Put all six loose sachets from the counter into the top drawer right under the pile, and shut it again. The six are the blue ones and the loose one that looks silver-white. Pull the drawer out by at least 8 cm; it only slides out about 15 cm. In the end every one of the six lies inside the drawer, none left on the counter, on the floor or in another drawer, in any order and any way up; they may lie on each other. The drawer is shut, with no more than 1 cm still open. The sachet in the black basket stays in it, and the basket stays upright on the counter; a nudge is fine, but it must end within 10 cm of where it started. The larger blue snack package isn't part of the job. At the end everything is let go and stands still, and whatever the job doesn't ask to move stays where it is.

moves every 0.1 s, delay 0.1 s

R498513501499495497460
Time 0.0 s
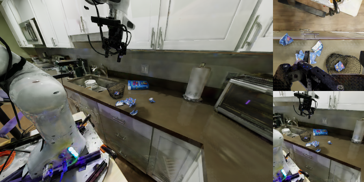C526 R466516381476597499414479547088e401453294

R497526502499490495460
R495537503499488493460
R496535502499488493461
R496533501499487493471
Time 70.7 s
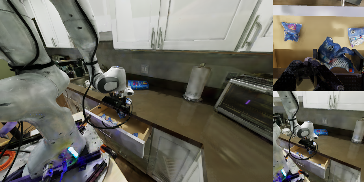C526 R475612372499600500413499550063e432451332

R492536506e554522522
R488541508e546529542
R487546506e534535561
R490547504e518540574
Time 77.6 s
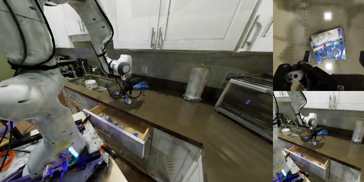C526 R483598415499600500447500415088e439454339

hold
hold
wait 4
R500503502499494500500
R500507503500488500500
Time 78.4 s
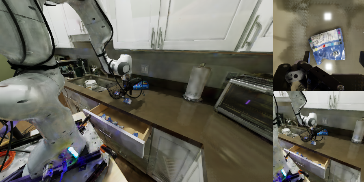C526 R483597414500600500449500414088e439454339

R500510505500486500500
R501512505501486500500
R501515504500490500500
R501517503500495500500
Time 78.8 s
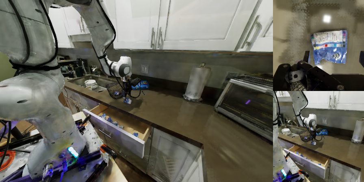C526 R482601415500600499466499406088e443455340

R501517503500497500500
R500511503
R500509502
R501508501
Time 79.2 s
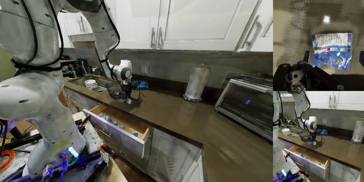C526 R482607416500600499470499405088e448458342

R501509502
R501509502
R501507502
R500506501
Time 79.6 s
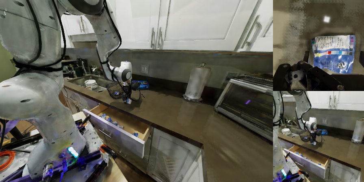C526 R482610416500600499470499405088e450459344

R501505501
R501504501
R500503502
R500501502
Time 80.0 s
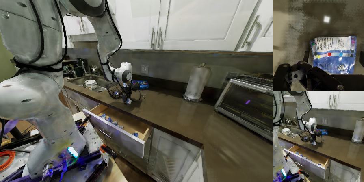C526 R482611416500600499470499405088e451460344

hold
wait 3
R500501501501500500460
R500501500500500500460
R500501499500499500460
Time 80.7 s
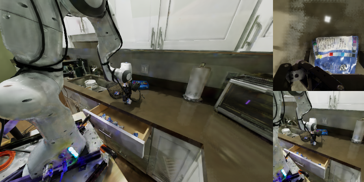C526 R483611416500600500470500405081e451460345

R500500500500499500460
R499499498500500501460
R499499499500500501460
R499499499500500500460
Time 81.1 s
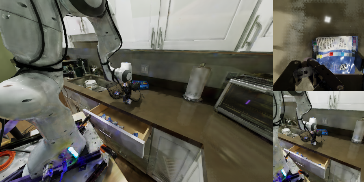C526 R483611416500600500470500405065e451460344

hold
hold
hold
hold
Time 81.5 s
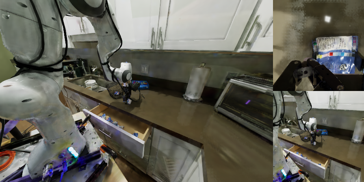C526 R482611416500600500470500405065e450459344

R499485495500504500490
R498472492500507500490
R496470483500512500490
R493480479500517501490
R493490478500518501490
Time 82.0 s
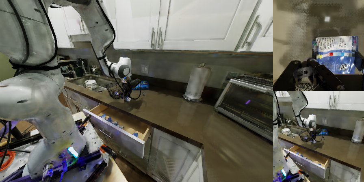C526 R482601412500600500456500410065e441454339

R495489481500518500490
R494491483500518500490
R494494483500518500490
R496498484500518500490
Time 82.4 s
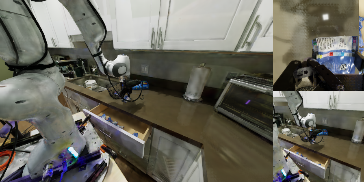C526 R480598404500600499433500425065e431451335

R496500486500517500490
R496502486501518500490
R496502486501518500490
R497502485500518500490
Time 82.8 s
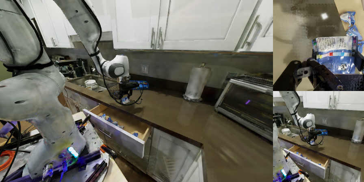C526 R478598397500600500416500446065e427450333

R497501486500518500490
R497501487500518500490
R496502486500518500490
R496502486500518500490
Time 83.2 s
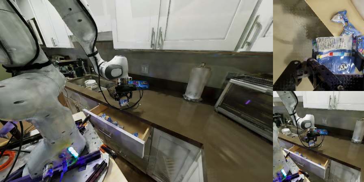C526 R477598391499600500404499471065e423449331

R497502487500517500490
R497501486500517500490
R496501487500518499490
R496502486500518499490
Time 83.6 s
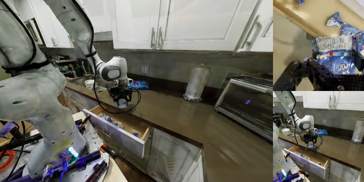C526 R476599385499600500400499498065e420449330

R496502486500518500490
R497503486501518500490
R498503486501518500490
R498509485500517500490
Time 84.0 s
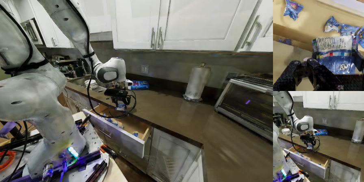C526 R474600379499600500403499525065e417449329

R500512486500516500490
R503520488500513500490
R505526488500511500490
R507532491500507500490
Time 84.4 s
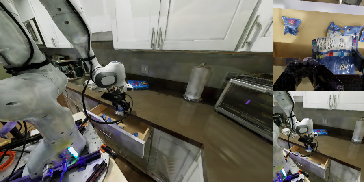C526 R474606373499600500411499546065e422449330

R509533494500503500490
R510534496
R512537495e563524512
R511542494e558530526
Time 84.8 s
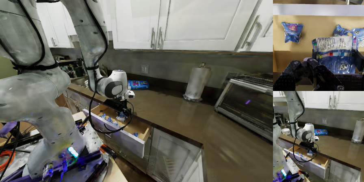C526 R477617371499600500413499550065e443454332

R511545492e550534538
R513543492e537536545
R511536495
R506519499
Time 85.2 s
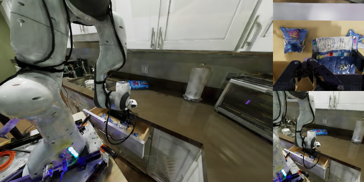C526 R481633368499600500414499550065e460465344

R503515499
R504516498
R502520499
R502516501
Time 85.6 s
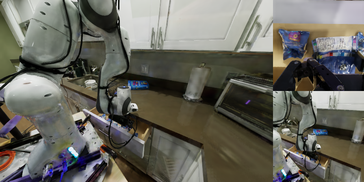C526 R482641367499600500413499550065e463472353

R502510501
R502509500
R501509500
R501509500e500512514
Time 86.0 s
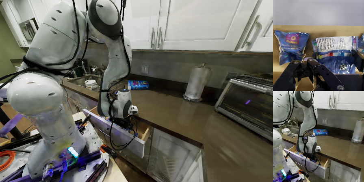C526 R483645367499600500414499550065e465478359

R501508500e499511513
R501508501
R501507501
R500503500
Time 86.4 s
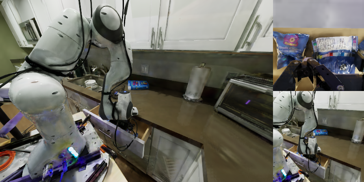C526 R483648367499600500414499550065e465481363

R501502500
hold
hold
hold
R500491500500500499523
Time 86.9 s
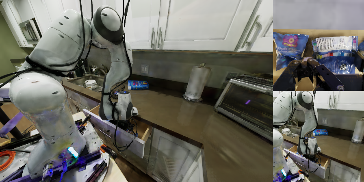C526 R483648367499600500414499550065e465481362

R500480499500500499523
R498459496500500500523
R497447493500500501516
R499444490500500500507
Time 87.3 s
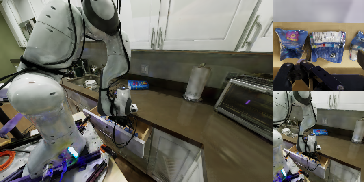C526 R482638368500600500414500550085e461472353

R496450490e463456433
R493462488
R497469482
R501481470
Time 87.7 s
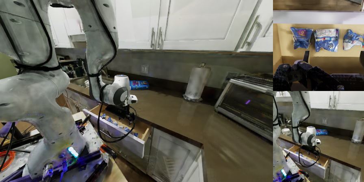C526 R482619363500600501414500550088e449455329

R501490466
R502497465
R504499466
R503501466
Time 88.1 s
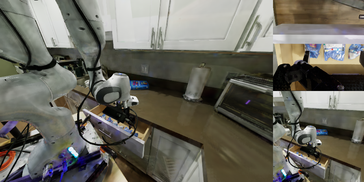C526 R483615350500600500414500550088e439451325

R504501464
R504505474500500501500
R502508484500500500500
R500516487
